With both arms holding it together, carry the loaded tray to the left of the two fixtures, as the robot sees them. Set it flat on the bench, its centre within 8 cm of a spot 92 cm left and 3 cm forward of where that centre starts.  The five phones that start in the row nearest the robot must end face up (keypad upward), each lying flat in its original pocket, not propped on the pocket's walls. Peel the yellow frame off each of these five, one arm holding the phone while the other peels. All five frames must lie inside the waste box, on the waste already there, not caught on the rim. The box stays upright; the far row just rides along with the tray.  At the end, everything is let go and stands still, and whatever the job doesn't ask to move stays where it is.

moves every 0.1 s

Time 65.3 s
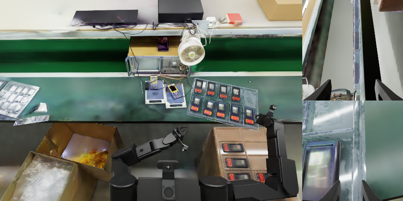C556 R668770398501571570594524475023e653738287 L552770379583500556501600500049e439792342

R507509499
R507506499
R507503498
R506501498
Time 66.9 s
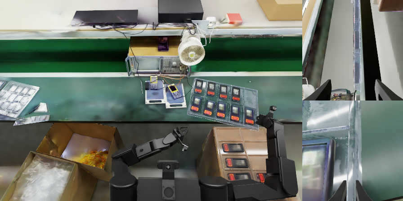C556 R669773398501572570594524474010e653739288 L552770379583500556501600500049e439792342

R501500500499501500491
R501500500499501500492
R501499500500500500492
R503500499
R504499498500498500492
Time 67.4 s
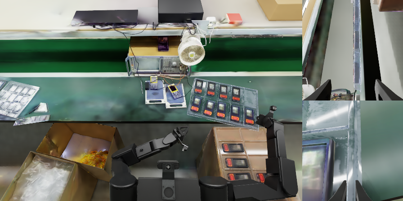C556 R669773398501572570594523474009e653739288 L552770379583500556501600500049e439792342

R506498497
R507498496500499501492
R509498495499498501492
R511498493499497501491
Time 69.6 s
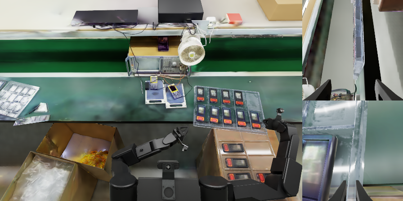C556 R677772392486572568597524495010e653738288 L552770379583500556501600500049e439792342

R503499498
R503499499
R503499498
R501499495
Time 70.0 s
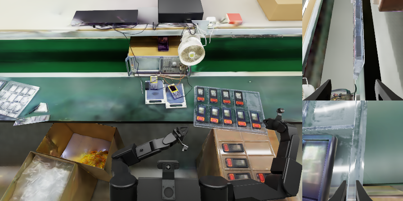C556 R677772391486572568597525494010e653738288 L552770379583500556501600500049e439792342

R500499492
R499498490
R497499490
R495500494
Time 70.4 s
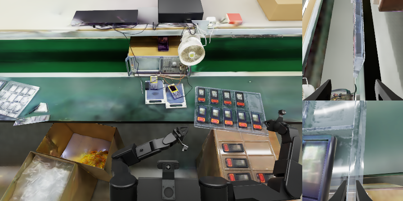C556 R678772389487572569597525493010e653735285 L552770379583500556501600500049e439792342

R494500494500497499491
R493500493500497499491
R494500493499497499491
R495500497499499499491
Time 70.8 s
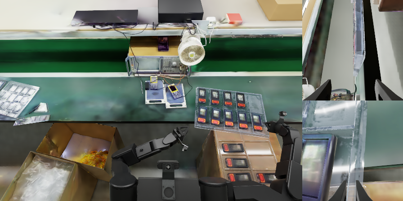C556 R678772386487572569597524493010e654732283 L552770379583500556501600500049e439792342

R494500500500501499491
R494501500500502499491
R493502501499502500491
R493502501499500500514
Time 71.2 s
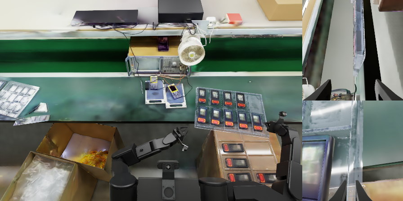C556 R679772386491572569596524488010e654730282 L552770379583500556501600500049e439792342

R492501501500498500515
R493501501500498500513
R493500501
R493499502
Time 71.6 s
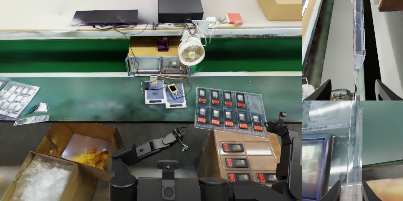C556 R678773386491573568596524487023e654730282 L552770379583500556501600500049e439792342

R494499501
R495499501
R496499501
hold
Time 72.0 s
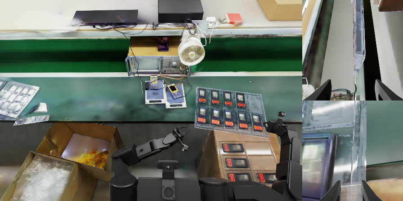C556 R677773386491573568596524488023e654730282 L552770379583500556501600500049e439792342

hold
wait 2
R501500501 L512502509500502500500
R502500501500501500500 L524505517
R502500501 L525508520500501501500
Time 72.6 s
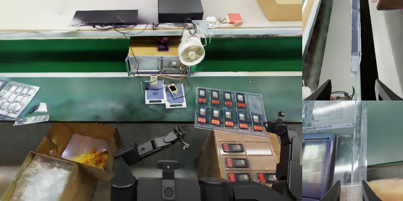C556 R677773386490573568597524488023e654730282 L555772382584500555500600499049e441792343

R502501501500502500500 L529503515
R503501501 L526503515
L519502510
R501500501 L517500507
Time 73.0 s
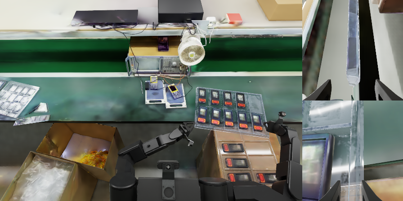C556 R678773386492573568596524487023e654730282 L563773387584500554500600499049e449791347

R502500501501501500500 L517500507
R503501501 L519498508
R502501501 L514498504
R502501501 L511499504
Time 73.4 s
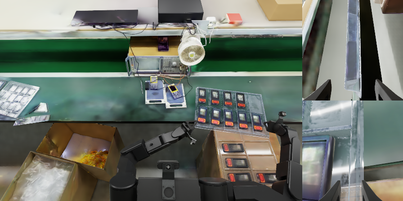C556 R678773387492572569596524487023e654730282 L567773390584500554500600499049e453790348

R503501500500502500500 L511499503
R503501501 L514497503
L514496502
L513498503
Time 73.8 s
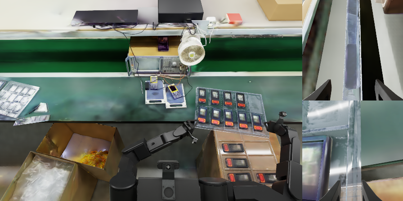C556 R679773386493572569596524485023e654730282 L570773392584500554501600499049e456789349

R501501501 L512499503
L510498502
L507498502
L505497501
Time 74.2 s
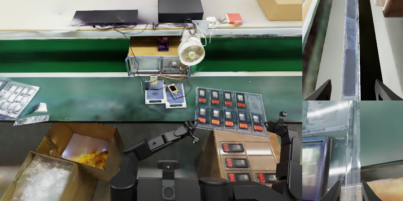C556 R679773387493572569596523485023e654730282 L572774392585500553500600499049e457789349

L505498501
L505497501
L505497501
L504497501
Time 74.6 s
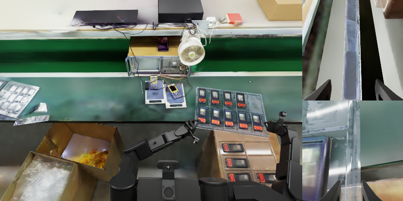C556 R679773387493572569596524485023e654731282 L573773392585500553500600499050e458789350

L502499501
L501499501
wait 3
R500500500500500500477 L501499501500500500460
R500500500500500500477 L501499501500500500460
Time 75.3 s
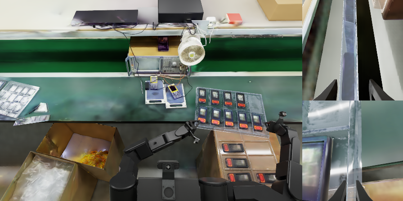C556 R679773387493572569596524486010e654731282 L573774391585500552500600500026e458788350

R501500500500501500491 L500497501500500500465
R501500500500501500491 L499500501500500500485
R500501499499500500491 L499500500499500500486
L499501500499500500486
L499500501499500500486
R500497500 L499496501500500500490
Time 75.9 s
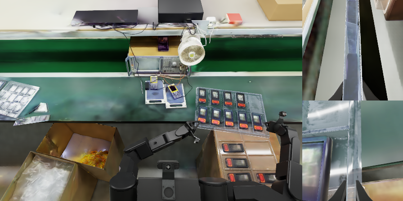C556 R679773387493572569596524485010e654731282 L573773391585500552500600500015e458788350

R500493500501500500491 L498492501
R500488500 L498488501501500499490
R500486499 L498484501
R500482500502500500491 L498482501502500498490
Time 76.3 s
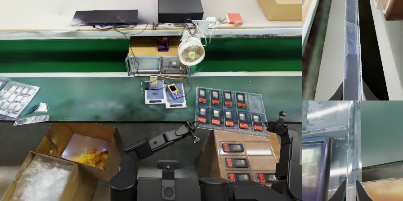C556 R679772387493573568596524484010e654731282 L573772392585502552498600500015e458787351

R500480500503500499491 L498480501503500498490
R501481500503500499491 L498483500
R502482499 L499486498
R502483499 L499488498
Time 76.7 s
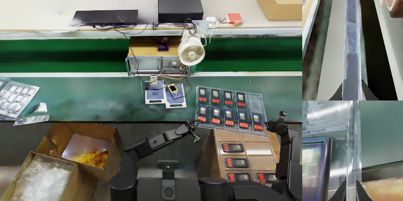C556 R679772387493572569595525483010e654731282 L573771392585501552498600501014e458786351

R502483499 L499488498
R502483499 L499489499
R502484499 L500491499
R502488499 L500494499
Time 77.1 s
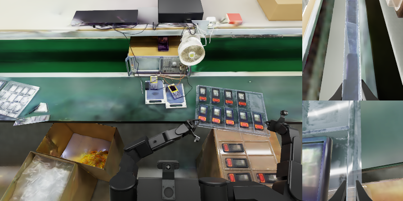C556 R679769387493572569596524484010e654729281 L573769392585500552499600502014e458786352

R502494499
R501497499
R501498500
hold
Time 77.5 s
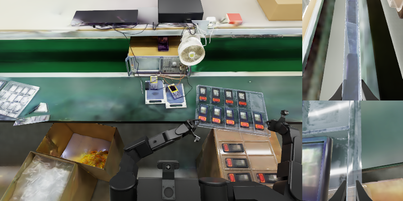C556 R679768387493571570596524485010e654730282 L573768392585499552500600502014e459786352

hold
hold
R504493513500496500491 L502495498500495500490
R506487527500491500491 L505489496500491500490
R505490531505497505491 L504491498500493500490
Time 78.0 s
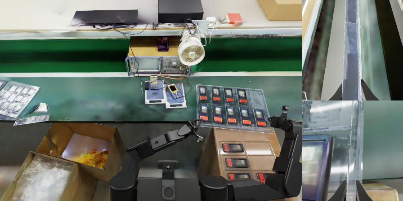C556 R680762392489571569597521493010e653736287 L575764391581498558501600502014e461785352

R492483515503502504491 L491480505500499501490
R483469501500503501491 L482466508501503501490
R473450498502502499491 L472447514505504500490
R468443495503503498491 L468443515505505499490e470463522
